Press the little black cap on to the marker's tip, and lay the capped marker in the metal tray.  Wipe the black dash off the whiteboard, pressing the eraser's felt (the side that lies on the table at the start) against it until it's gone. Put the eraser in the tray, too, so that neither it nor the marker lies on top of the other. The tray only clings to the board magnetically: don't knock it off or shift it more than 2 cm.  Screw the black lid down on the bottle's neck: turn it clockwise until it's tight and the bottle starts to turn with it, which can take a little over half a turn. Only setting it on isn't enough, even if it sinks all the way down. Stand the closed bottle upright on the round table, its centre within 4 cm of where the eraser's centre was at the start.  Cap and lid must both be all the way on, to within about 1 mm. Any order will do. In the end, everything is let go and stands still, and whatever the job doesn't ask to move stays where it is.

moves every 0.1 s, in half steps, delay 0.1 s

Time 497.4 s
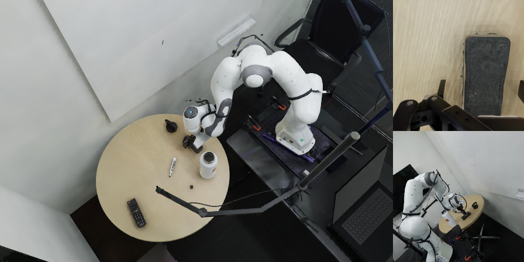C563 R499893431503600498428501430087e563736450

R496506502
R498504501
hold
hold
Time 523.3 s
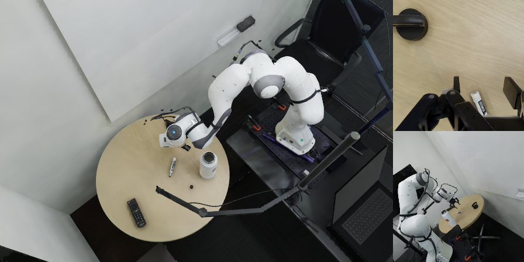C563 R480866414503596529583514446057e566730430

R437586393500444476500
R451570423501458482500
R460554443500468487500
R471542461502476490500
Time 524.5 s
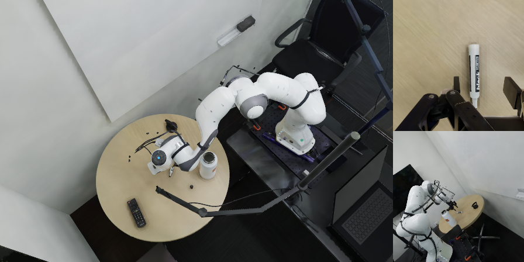C563 R468879394507595530597501476057e555753421

R503518488501492497500
R504516489501494497500
R502510495
R499504498
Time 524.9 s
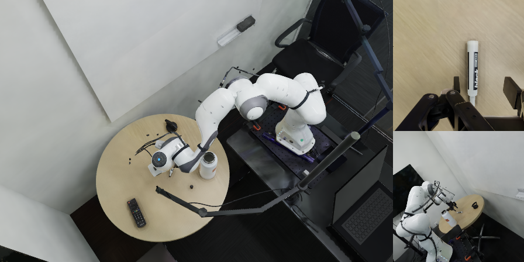C563 R469881392507595530598499479057e555754421

R497500504
R496498506
R498498505
hold
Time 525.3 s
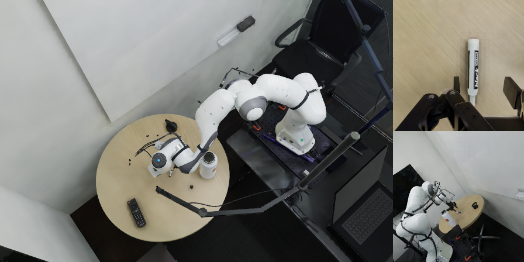C563 R469881392507595530598499480057e554755420

hold
hold
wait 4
R499514498500500500480
R498528496500502500480
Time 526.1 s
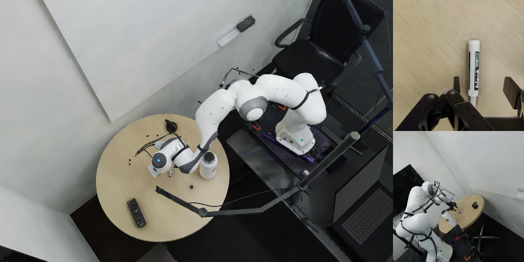C563 R469881393507595531598499480056e554756420

R497554495500502500482
R494576492498502501492
R491576491
R487566491
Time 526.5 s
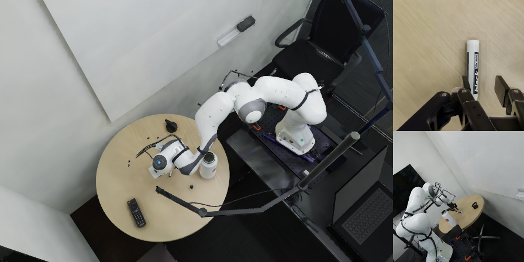C563 R470887393508594532598498480037e554759419

R485548492
R483532492
R483522492
R484516494
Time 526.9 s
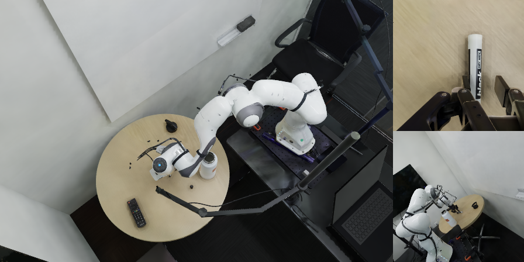C563 R470894393509595531598497479037e553765418

R487514495
R489514494
R489512494
R490510493
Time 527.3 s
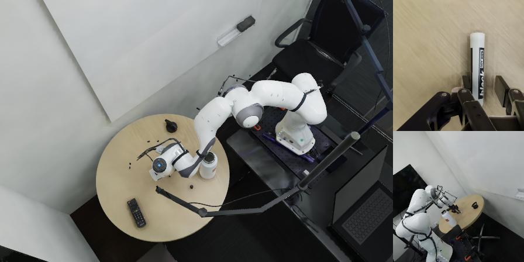C563 R469894392509595531598498479037e552766418

R491510495
R491510495
R492508497
R495506498
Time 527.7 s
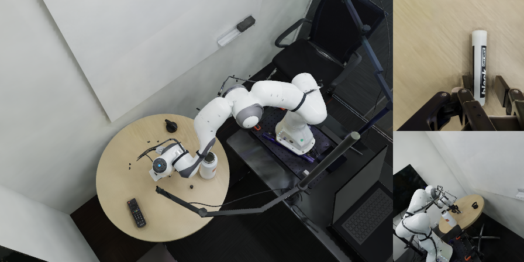C563 R468895392508595531598499480037e552767418

R497504499
hold
hold
hold
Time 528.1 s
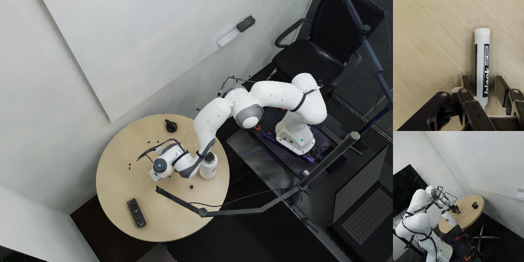C563 R468896392507595530598499480037e552767418

hold
R500498500500500500464
R500498500500500500464
R502498499500500500466
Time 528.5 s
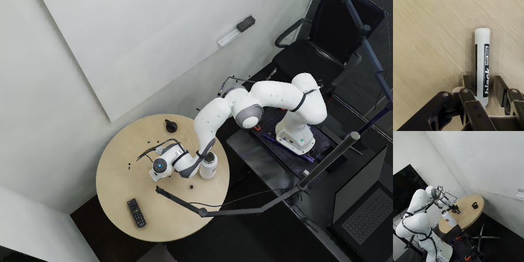C563 R468896392507595530598499479029e552767418

R502498499500500500476
R502498499500500500484
R502498499500500500484
R502482499500500500484
R502466499
R504432498
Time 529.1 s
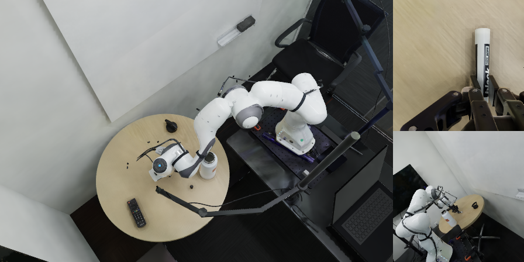C563 R467896392507595530598500479016e552767418

R507402497497498499490
R527386483481490491490
R548382471463484486490
R567410460444476480490
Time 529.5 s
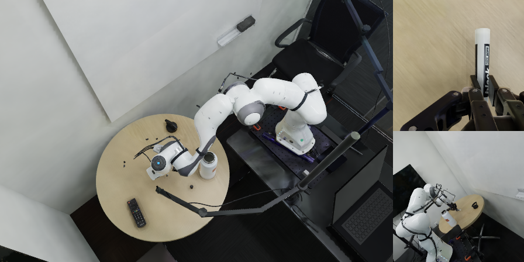C563 R465885389504596527598501481016e553760420

R575438456433470478490
R579464452428466478490
R580476445425464480490
R576478436423464481490
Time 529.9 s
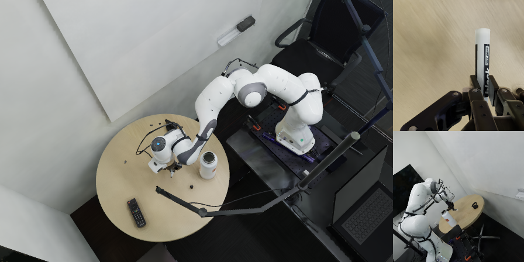C563 R471877382510599501599490493016e554751432

R569476430422464483490
R560478426420466484490
R555478424418466485490
R554478422415468484490
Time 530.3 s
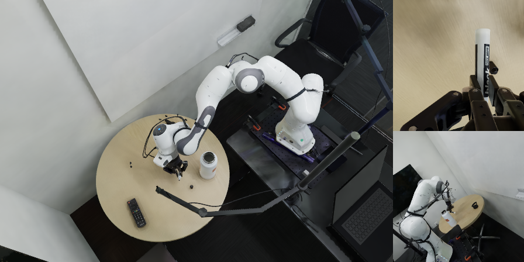C563 R482874373524591466597481517016e554754449

R552476423415468484490
R546472423415468482490
R539468422413468483490
R534468422411468484490
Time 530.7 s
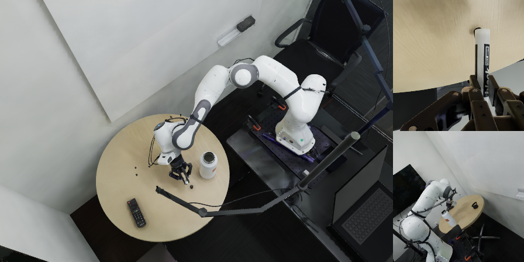C563 R491873364537574444591482537016e554765458

R533468423411470484490
R521496437423478487490
R509524452439484491490e495614427
R496536467456492496490e493580424
